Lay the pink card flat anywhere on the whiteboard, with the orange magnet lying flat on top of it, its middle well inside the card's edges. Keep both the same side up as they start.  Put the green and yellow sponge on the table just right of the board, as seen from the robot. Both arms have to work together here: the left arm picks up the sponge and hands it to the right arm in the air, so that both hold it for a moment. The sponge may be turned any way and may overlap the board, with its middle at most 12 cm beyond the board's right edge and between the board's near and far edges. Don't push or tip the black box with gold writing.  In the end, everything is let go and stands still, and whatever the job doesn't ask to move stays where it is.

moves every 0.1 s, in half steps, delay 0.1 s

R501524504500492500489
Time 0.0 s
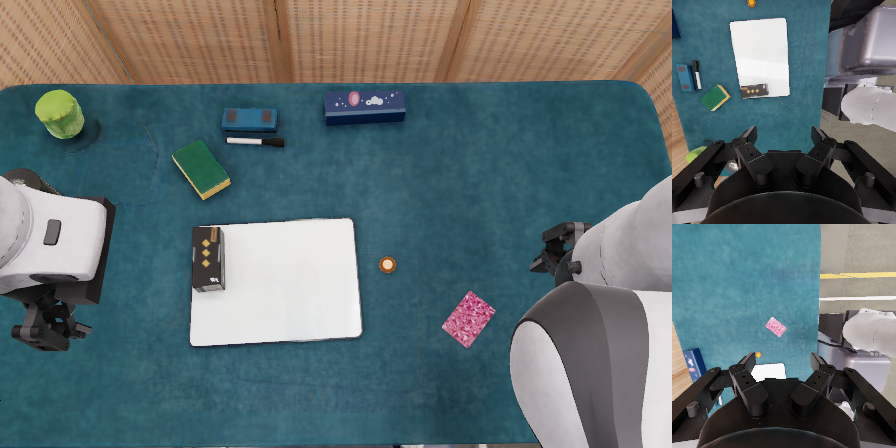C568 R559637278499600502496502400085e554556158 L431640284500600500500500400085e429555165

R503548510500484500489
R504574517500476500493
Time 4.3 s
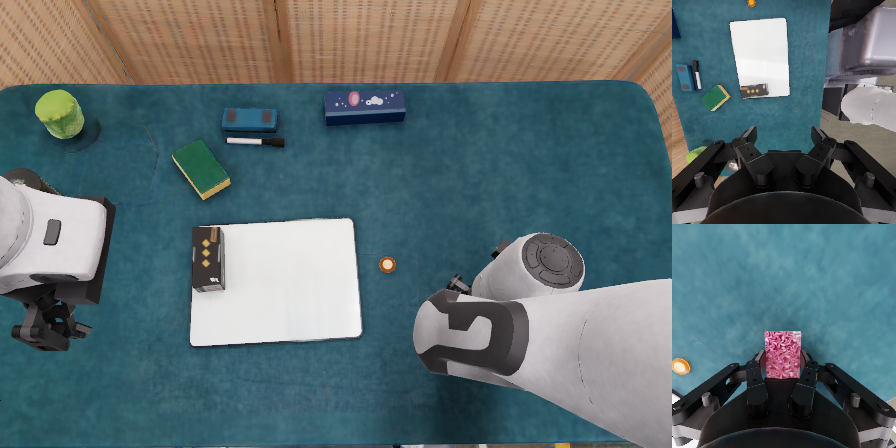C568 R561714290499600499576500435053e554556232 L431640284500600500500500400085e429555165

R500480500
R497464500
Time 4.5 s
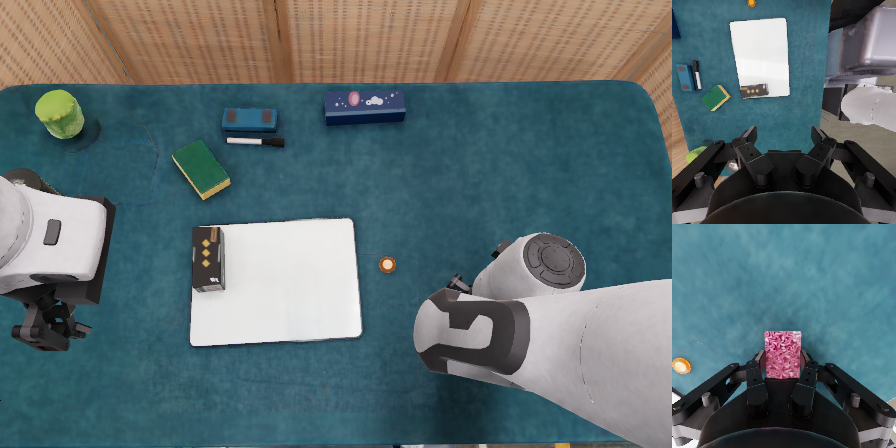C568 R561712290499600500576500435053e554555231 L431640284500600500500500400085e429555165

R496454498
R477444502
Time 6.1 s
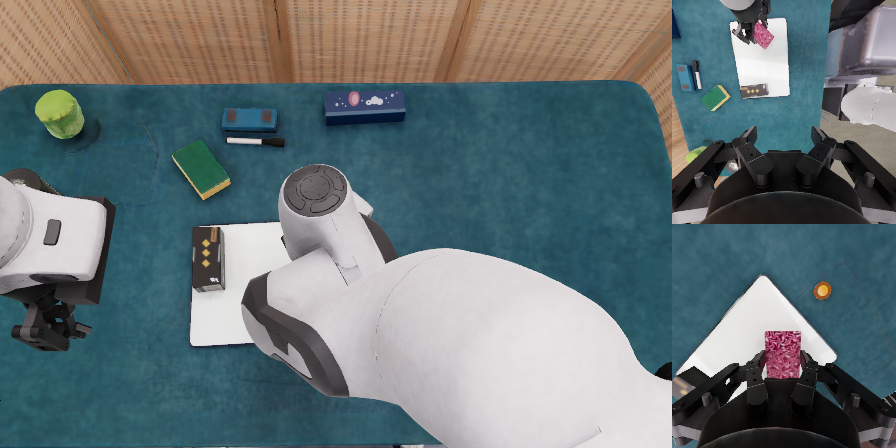C568 R494705306499600499576500435053e534561235 L431640284500600500500500400085e429555165

R495536503
R500518503
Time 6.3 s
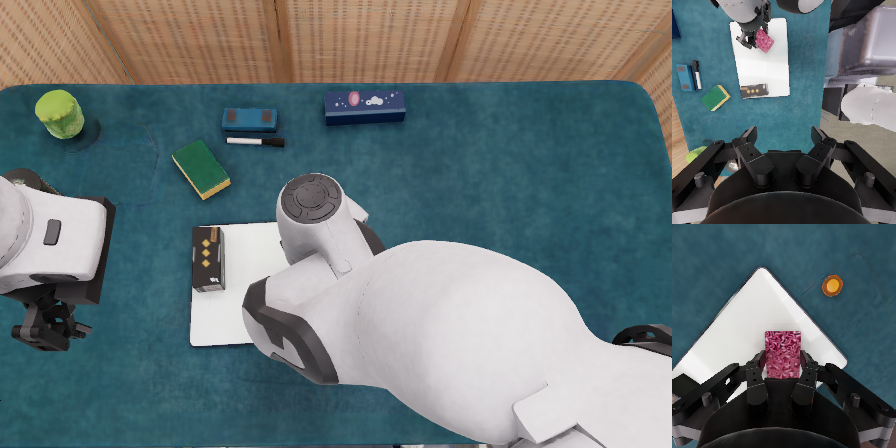C568 R493710306499600499576500435053e532563238 L431640284500600500500500400085e429555165

R500514503
R500508503
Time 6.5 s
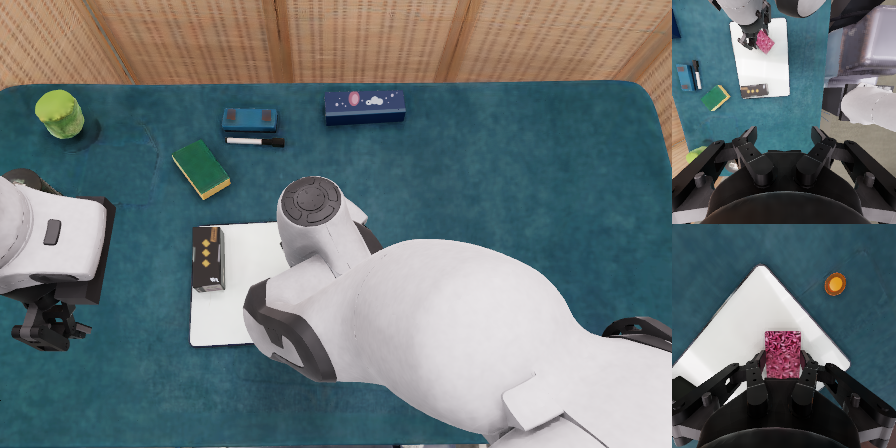C568 R493711306499600499576500435053e532564239 L431640284500600500500500400085e429555165

R501502502
hold
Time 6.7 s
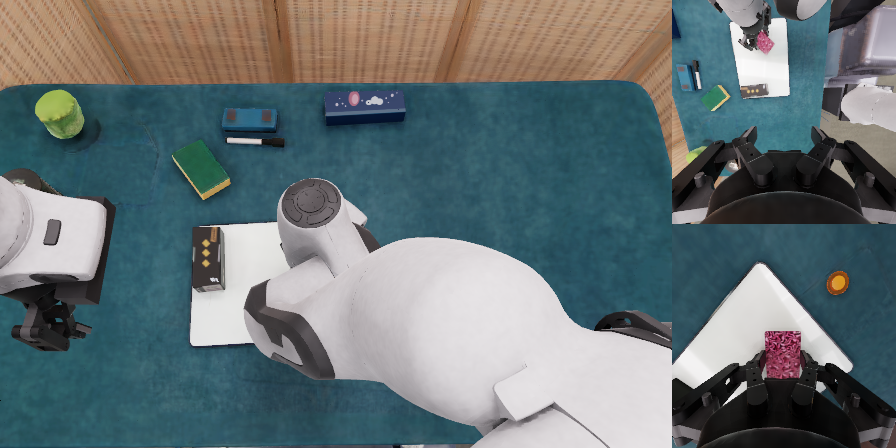C568 R493712307499600499576500435053e532564239 L431640284500600500500500400085e429555165

hold
hold
R500496500500500497517
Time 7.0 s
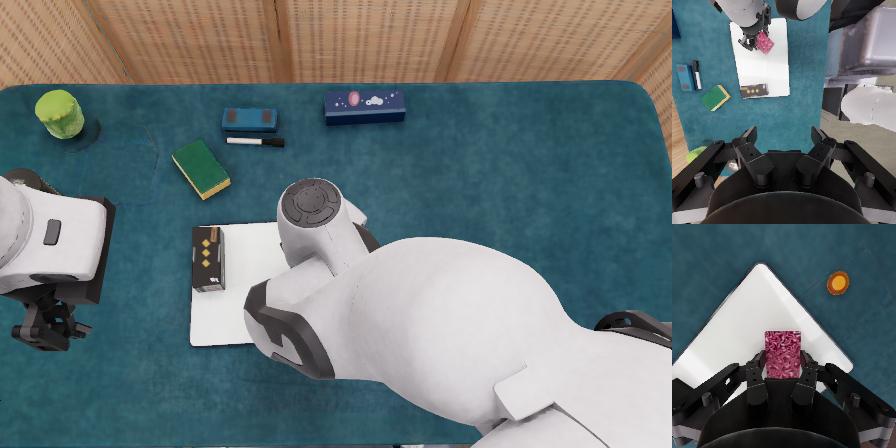C568 R493712307499600499576500435053e532564239 L431640284500600500500500400085e429555165

R500494500500500497517
R500496500500500500517
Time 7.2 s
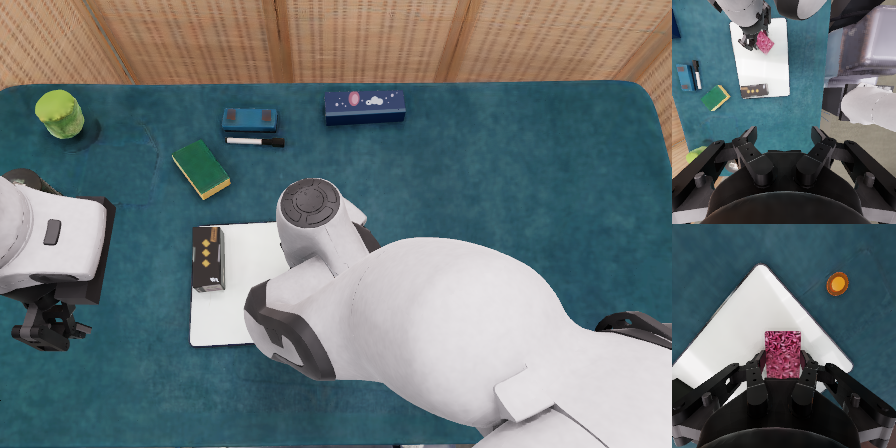C568 R493711306500600499576499435059e531564239 L431640284500600500500500400085e429555165

R500498500500500500511
hold
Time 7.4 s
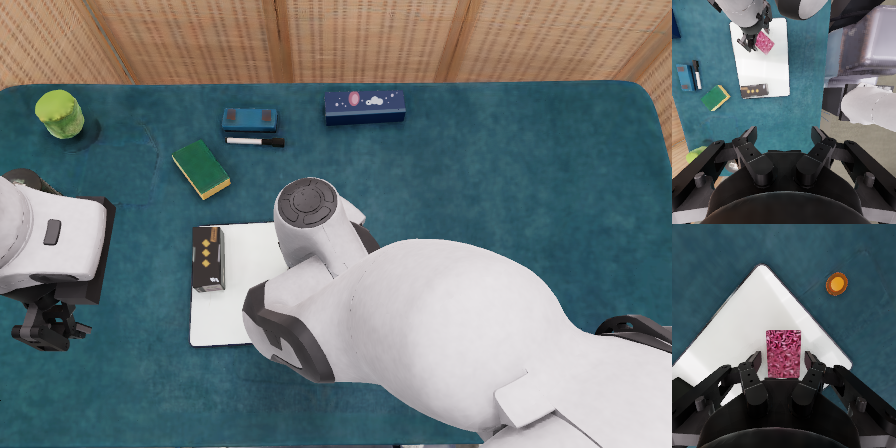C568 R493711307500600500576500435069e531564239 L431640284500600500500500400085e429555165

hold
hold
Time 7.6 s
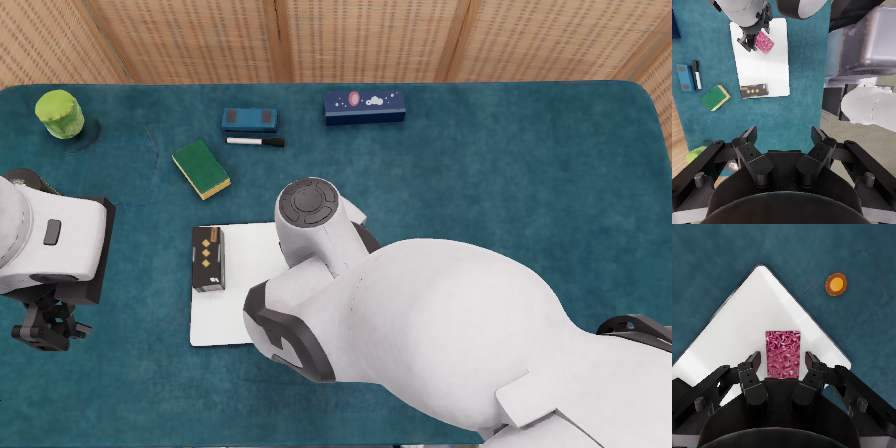C568 R493711306500600499576499435069e532564239 L431640284500600500500500400085e429555165

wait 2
R503482500
R503464500
R518450504
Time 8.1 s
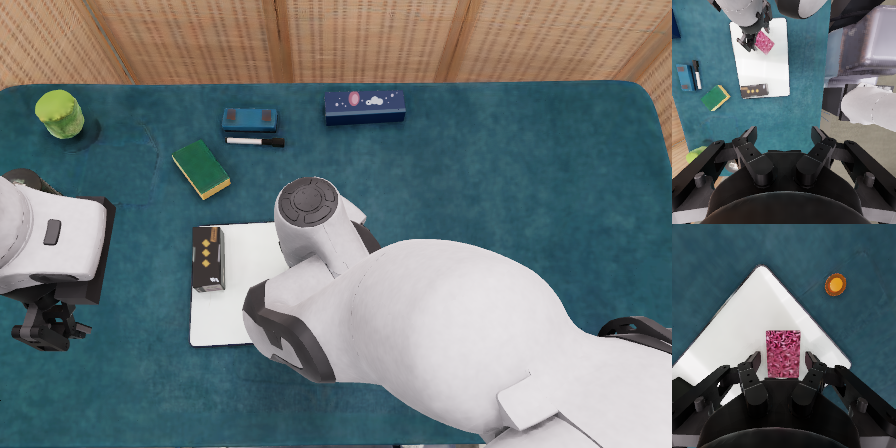C568 R493708307500600500576500435069e533562237 L431640284500600500500500400085e429555165

R533454506
R566472514
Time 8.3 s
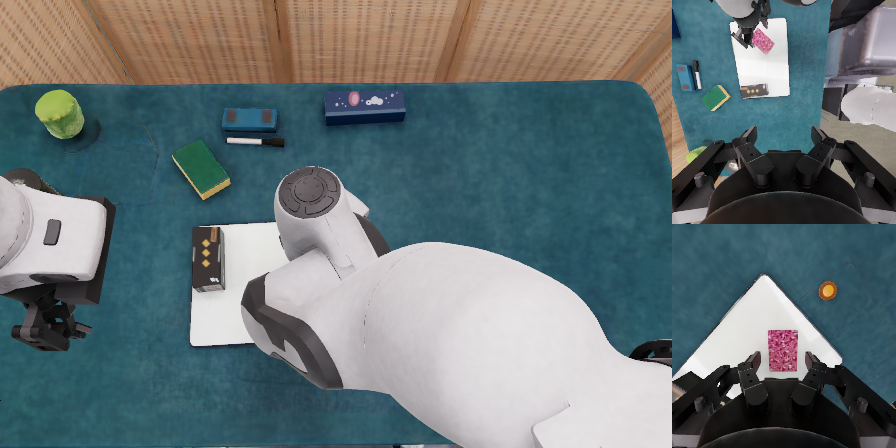C568 R496703308501600500576499435069e535560234 L431640284500600500500500400085e429555165

R586484520
R595494523
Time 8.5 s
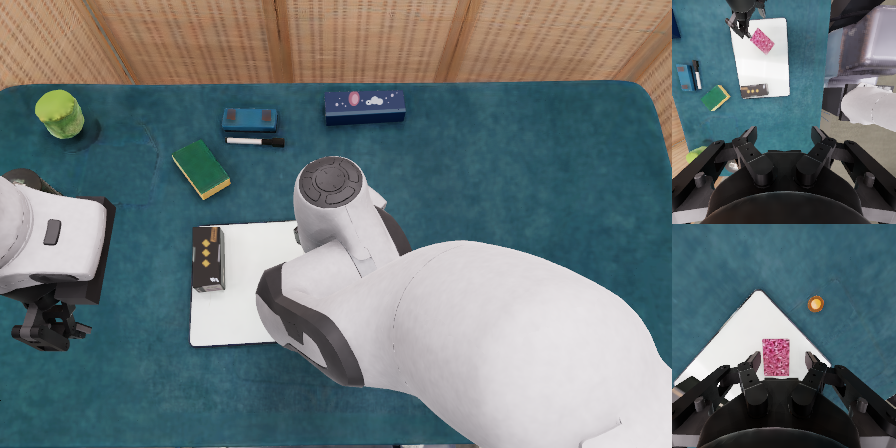C568 R505701310501600500576499435069e539558233 L431640284500600500500500400085e429555165

R590500522
R569502517
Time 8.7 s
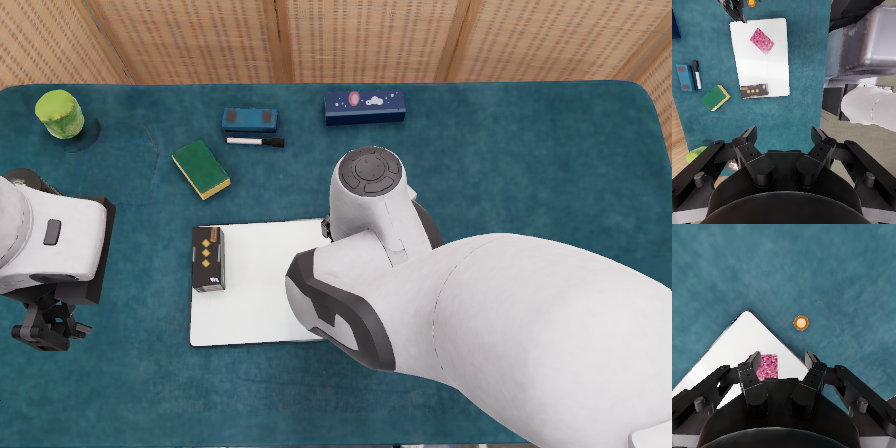C568 R515701312501600499576499435069e542558233 L431640284500600500500500400085e429555165

R555502512
R541502510
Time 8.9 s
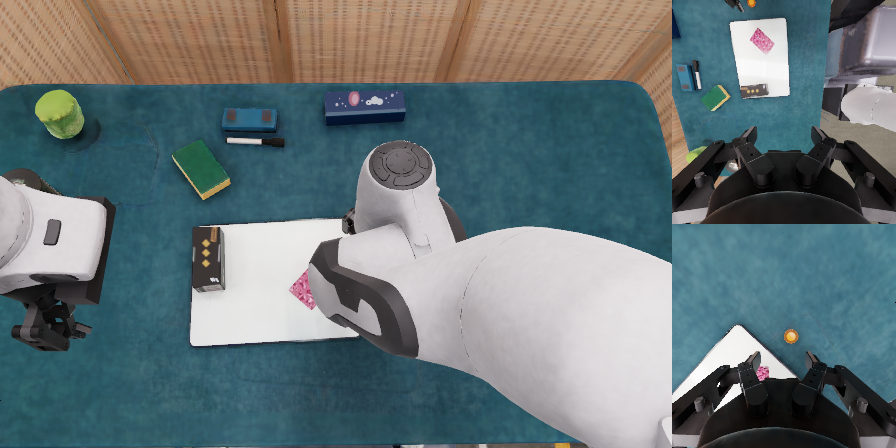C568 R521701314501600499576499435069e543558234 L431640284500600500500500400085e429555165

R536502509
R519500506
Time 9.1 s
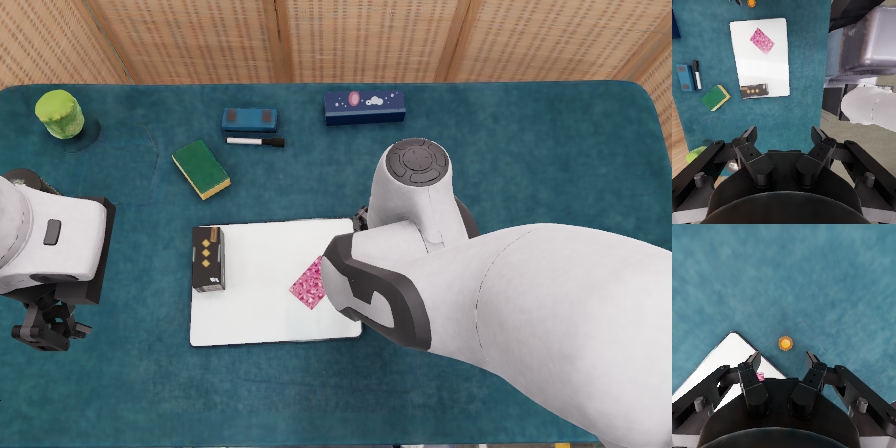C568 R526701315501600499576499435069e545558234 L431640284500600500500500400085e429555165

R504500502
R494500499
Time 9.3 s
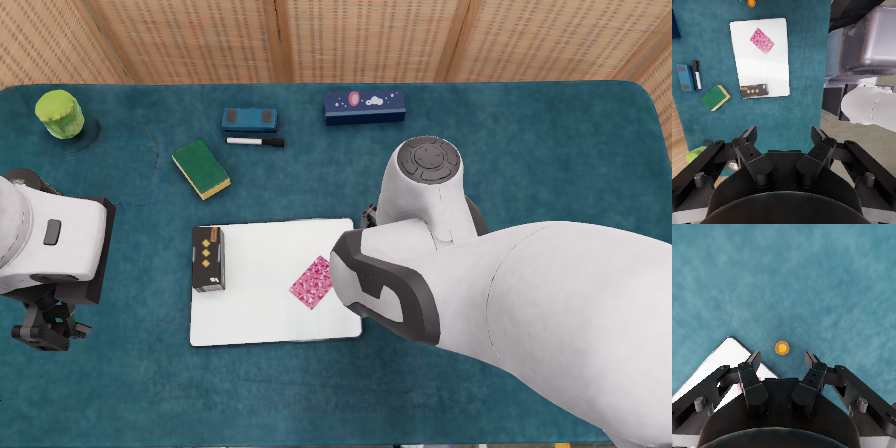C568 R526701315501600499576499435069e545558234 L431640284500600500500500400085e429555165

hold
hold
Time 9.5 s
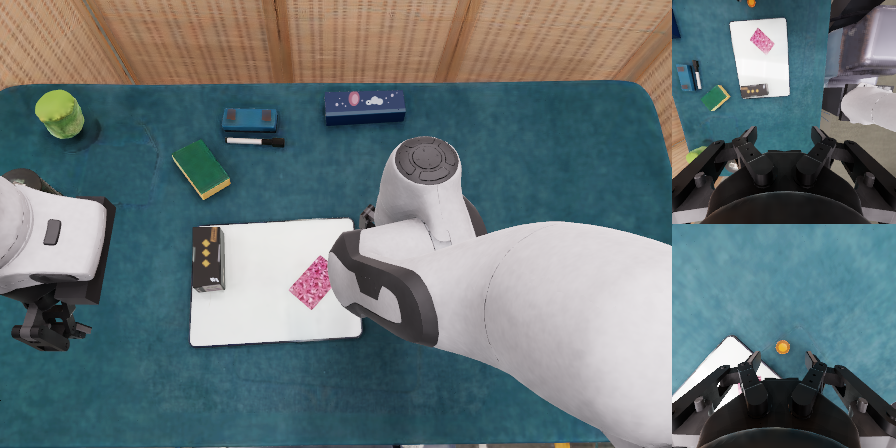C568 R526701315501600499576499435069e545558234 L431640284500600500500500400085e429555165

hold
R499524498500500500481
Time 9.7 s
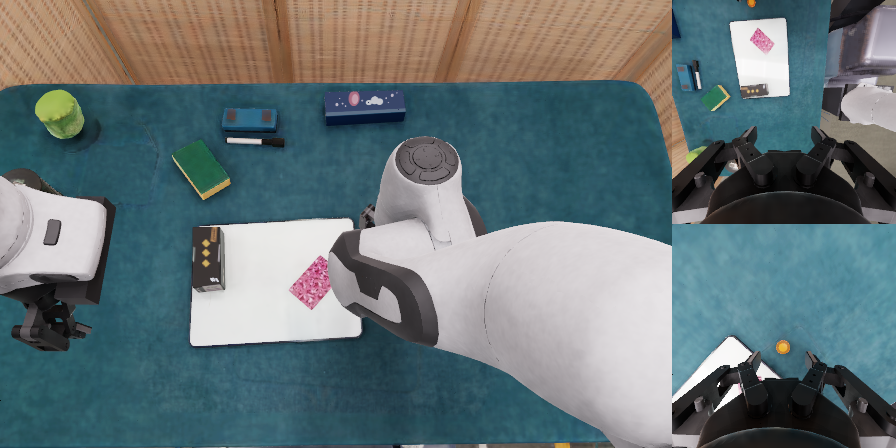C568 R526701315500600499576499435069e545558235 L431640284500600500500500400085e429555165

R499548498500500500481
R498558501500500500485
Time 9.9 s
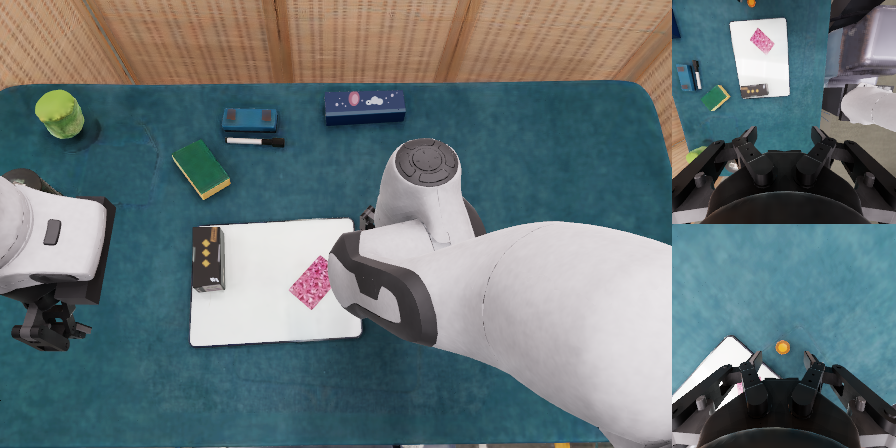C568 R526705314501600499576499435056e544560237 L431640284500600500500500400085e429555165

R498546504501500502495
R499520506
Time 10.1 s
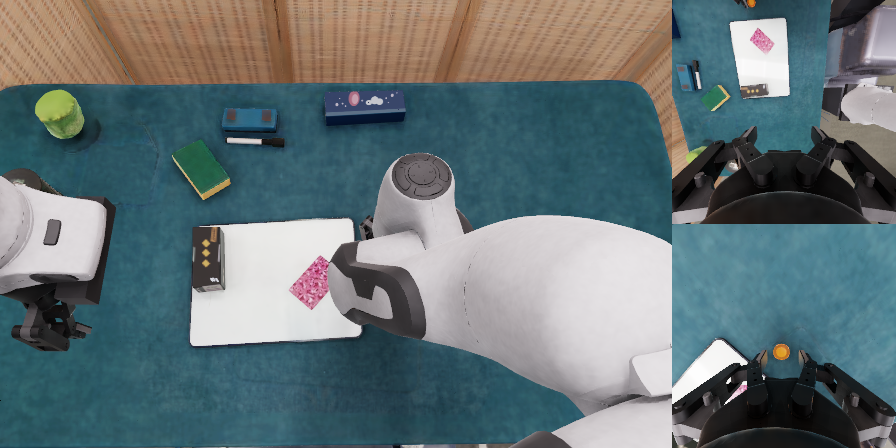C568 R526711314500600500576499435050e543562241 L431640284500600500500500400085e429555165

R500514503
R498508501
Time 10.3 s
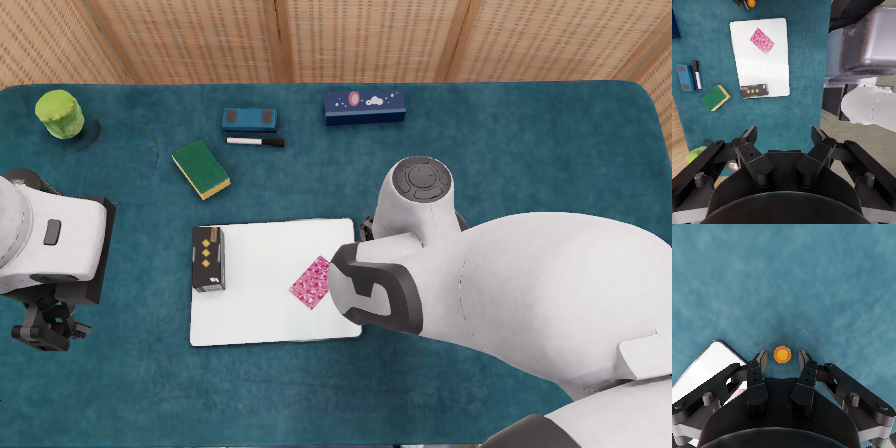C568 R526712314500600500576500435051e543563242 L431640284500600500500500400085e429555165

R498504501
hold
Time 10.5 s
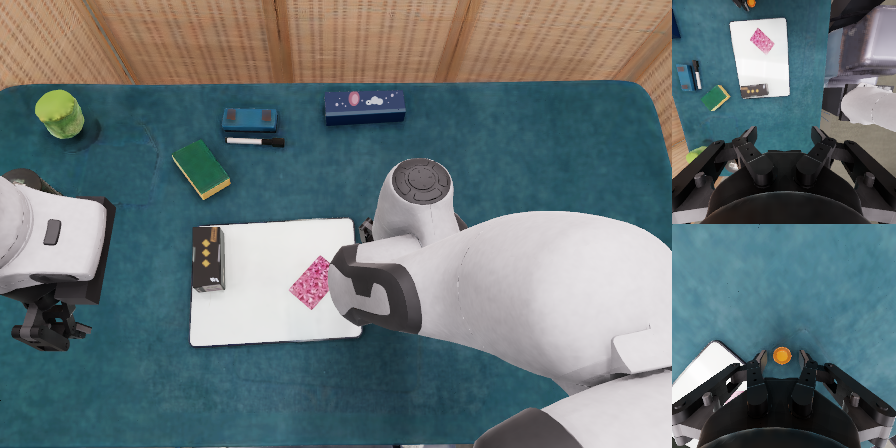C568 R526713314500600500576500435051e543563242 L431640284500600500500500400085e429555165

hold
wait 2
R498500501500500500460
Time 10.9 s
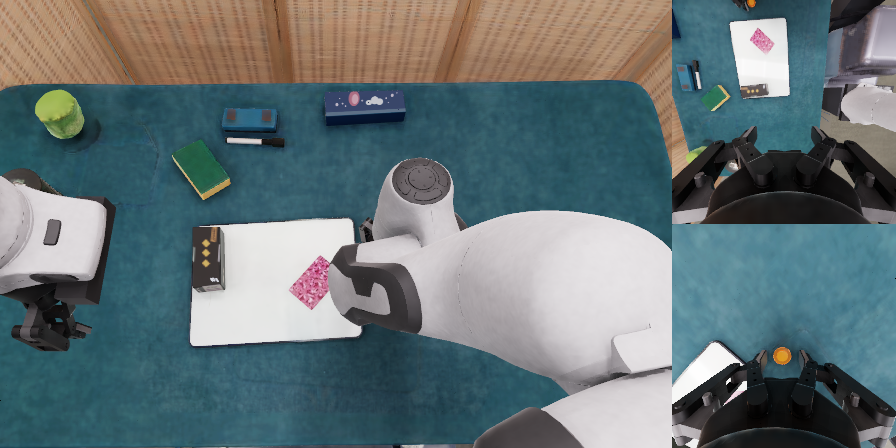C568 R526713315500600500576500435051e543563242 L431640284500600500500500400085e429555165

R500500500500500500460
R500500500500500500460
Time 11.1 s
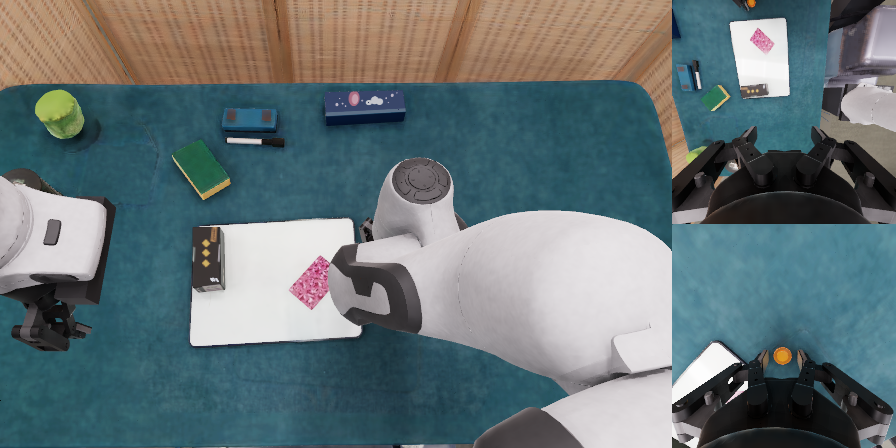C568 R526713315500600500576500435038e543563242 L431640284500600500500500400085e429555165

R500500500500500500462
R500500500500500500472
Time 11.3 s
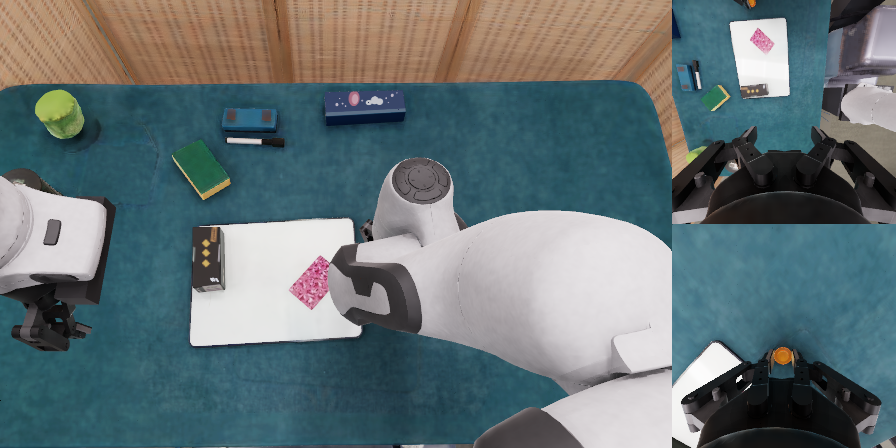C568 R526712315500600500576500435027e543563242 L431640284500600500500500400085e429555165

R500500500500500500473
R500500500500500500473
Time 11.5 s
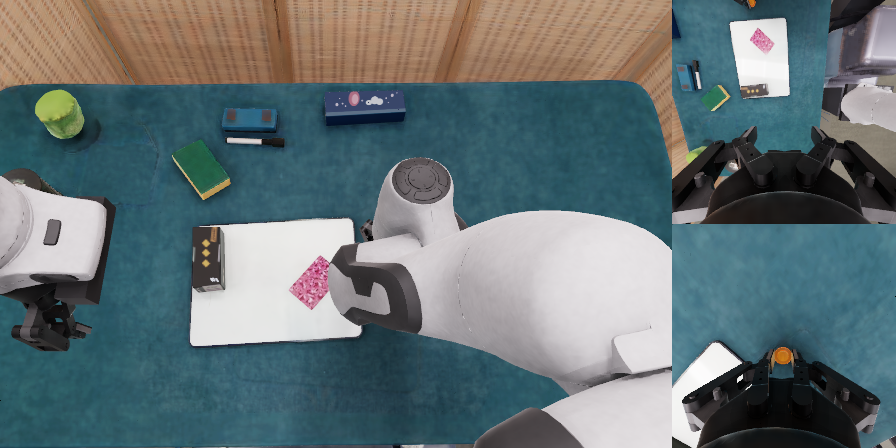C568 R526712315500600500576500435027e543563242 L431640284500600500500500400085e429555165

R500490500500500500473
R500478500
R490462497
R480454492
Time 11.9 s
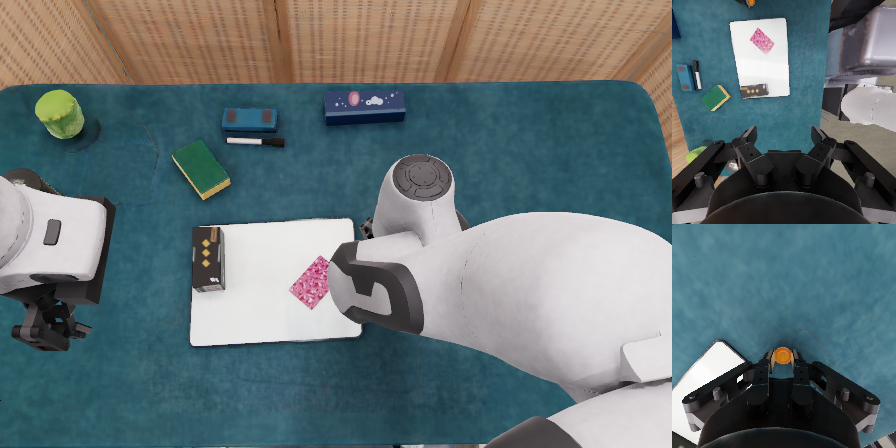C568 R525709315500600500576500435025e543561239 L431640284500600500500500400085e429555165

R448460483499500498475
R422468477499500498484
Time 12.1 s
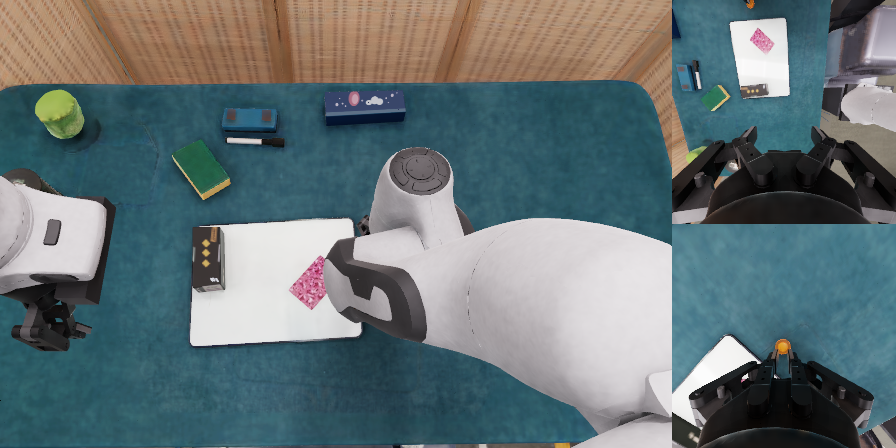C568 R521704314500600500576500435007e543559236 L431640284500600500500500400085e429555165

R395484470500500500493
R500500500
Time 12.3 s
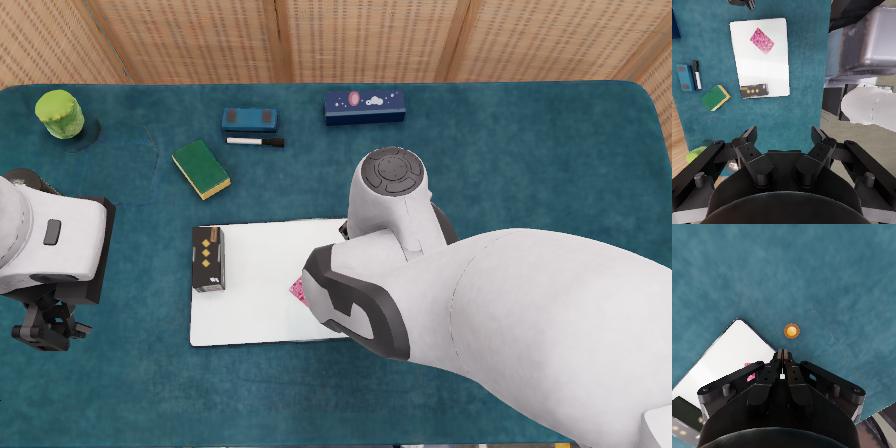C568 R510702310499600499576500435001e541558234 L431640284500600500500500400085e429555165

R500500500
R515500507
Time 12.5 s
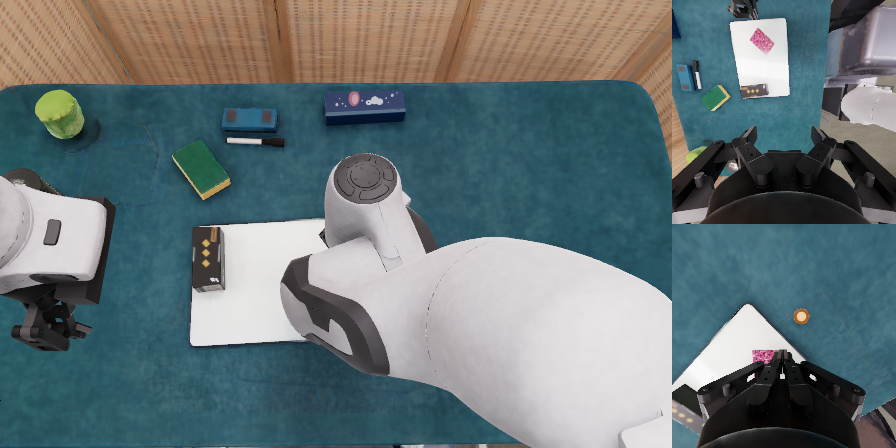C568 R515702312500600499576500435001e541558234 L431640284500600500500500400085e429555165

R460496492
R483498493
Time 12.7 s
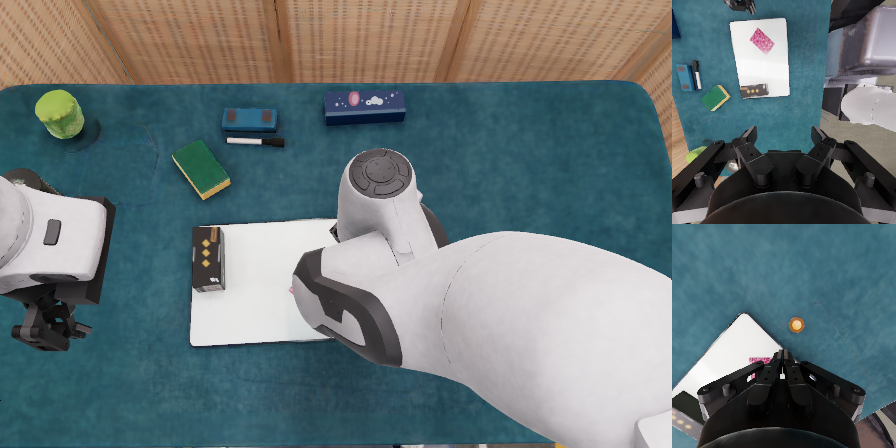C568 R508702310499600500577500436001e541558234 L431640284500600500500500400085e429555165

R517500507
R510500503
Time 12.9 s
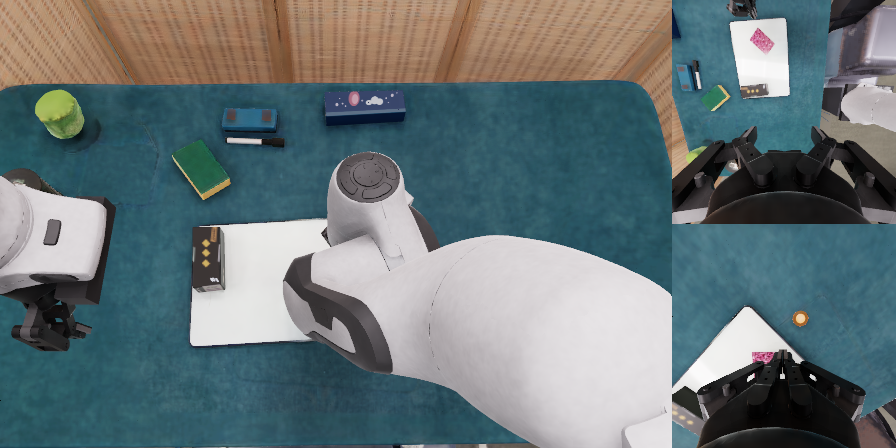C568 R511702311500600500576500435001e540558234 L431640284500600500500500400085e429555165

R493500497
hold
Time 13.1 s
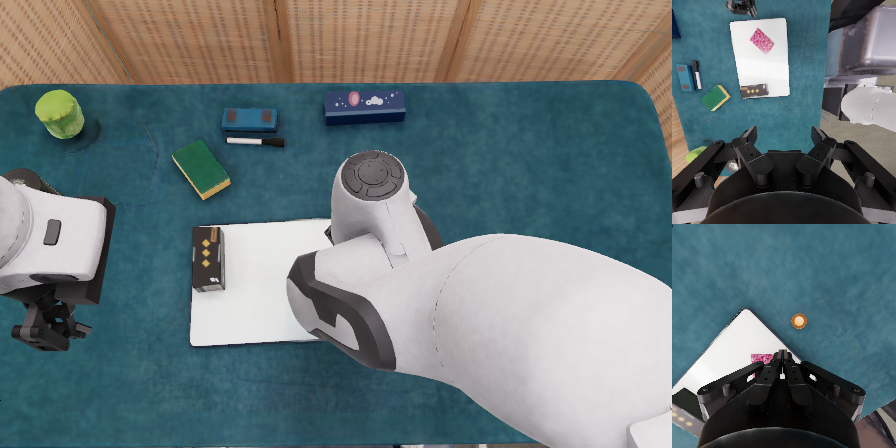C568 R509702310500600500576500435001e540558234 L431640284500600500500500400085e429555165

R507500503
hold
